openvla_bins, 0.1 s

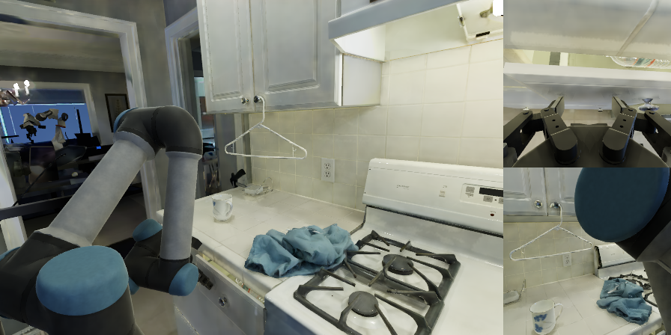R -166 395 852, 50 74 45, 66 1 -75, 69. Camera 443, -6 -98 -21

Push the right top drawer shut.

130 128 130 129 129 127 208
